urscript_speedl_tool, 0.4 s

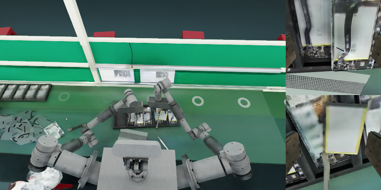R 122 1135 616, 15 99 1, 97 -14 -21, 67. L -74 1136 582, 7 100 0, 100 -7 4, 78. Camera 1217, -1 83 56, 100 1 0

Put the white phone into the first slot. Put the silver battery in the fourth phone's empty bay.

speedl(in_tool([0.010, 0.034, 0.046, -0.04, 0.02, 0.07]), a=5) # right
rq_move(37) # right
speedl(in_tool([-0.036, 0.067, 0.051, -0.03, 0.01, 0.02]), a=5) # left
rq_move(0) # left
